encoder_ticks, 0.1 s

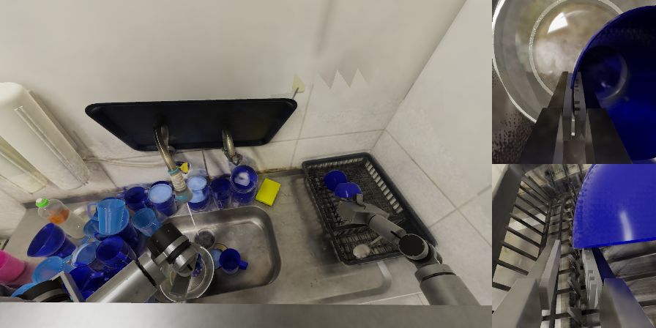R joints 107 -68 -100 -63 64 25 -26, 532 -370 210, 83 26 -50, 11 -94 -32, 15. L joints -98 -96 -49 78 14 -90 59, 287 206 101, 14 21 -97, 98 -19 10, 2. Torso joints 152. Base. Camera 81 -2 923, 66 0 -75, 1 -100 0
3265,1269,910,1328,2780,2337,1754,15,932,955,1488,2934,2205,1023,2721,2,152,0,0,2048

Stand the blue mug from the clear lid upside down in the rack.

3243,1275,926,1293,2763,2350,1772,13,918,963,1508,2943,2184,1005,2708,0,152,0,0,2048
